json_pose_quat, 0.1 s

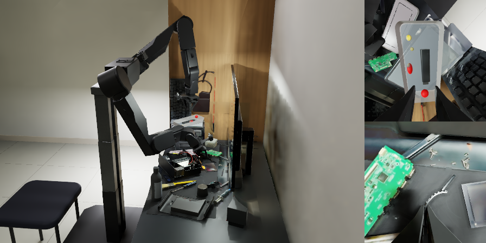R 429 85 14, 57 6 -82, 7 -100 -2, 4. L 315 246 250, -8 5 -100, -64 76 9, 29. Camera 477 -1704 884, -10 93 -34, 99 10 0
{"right": {"position": [0.429, 0.085, 0.014], "rotation": [0.019, -0.954, -0.033, -0.298], "gripper": 0.004}, "left": {"position": [0.315, 0.246, 0.250], "rotation": [0.031, 0.343, -0.938, -0.039], "gripper": 0.029}}

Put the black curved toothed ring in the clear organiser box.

{"right": {"position": [0.433, 0.083, 0.029], "rotation": [0.016, -0.951, -0.044, -0.305], "gripper": 0.000}, "left": {"position": [0.346, 0.236, 0.298], "rotation": [0.014, 0.324, -0.945, -0.031]}}
